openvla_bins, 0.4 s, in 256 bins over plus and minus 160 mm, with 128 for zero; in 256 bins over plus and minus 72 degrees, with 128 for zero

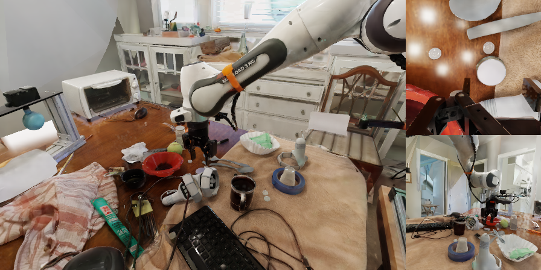R -8 96 762, 6 90 43, 79 22 -57, 62. Camera 528, -1 -86 -51

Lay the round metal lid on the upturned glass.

129 140 134 128 128 128 188
